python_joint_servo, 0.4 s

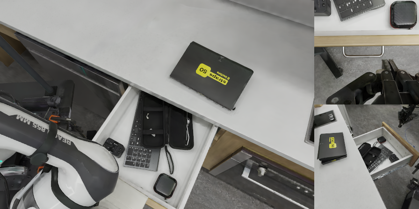R joints -19 14 -13 -133 31 143 65, 460 -247 5, 15 20 -97, 84 -54 2, 0. Camera 557 -244 658, 2 44 -90, 100 -6 -1
arm.servo_j([-0.329, 0.240, -0.234, -2.321, 0.546, 2.502, 1.133])
arm.gripper.move(0.000)

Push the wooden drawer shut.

arm.servo_j([-0.450, 0.328, -0.212, -2.343, 0.737, 2.492, 0.845])
